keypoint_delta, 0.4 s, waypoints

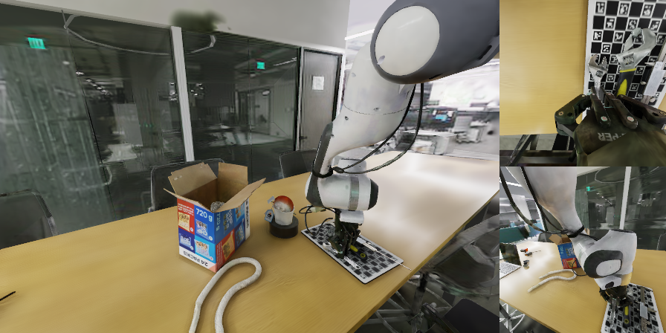R 311 511 587, 0 100 -2, 89 1 46, 15. Camera 531, -1 29 96, 100 3 0

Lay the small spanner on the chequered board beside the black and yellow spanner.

R500500500481500490518500509
